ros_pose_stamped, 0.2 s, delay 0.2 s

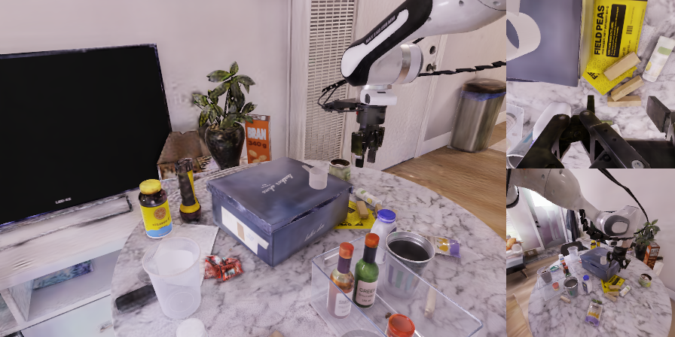R 628 -197 180, -8 13 -99, -4 -99 -12, 63. Camera 267 592 577, 65 -61 -45, -70 -71 -3
pose: {position: {x: 0.6280, y: -0.1967, z: 0.1796}, orientation: {x: -0.997, y: 0.015, z: 0.044, w: 0.063}}
gripper: {position: 0.0626}

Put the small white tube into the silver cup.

pose: {position: {x: 0.6772, y: -0.2912, z: 0.1366}, orientation: {x: -0.991, y: 0.134, z: 0.000, w: 0.000}}
gripper: {position: 0.0619}
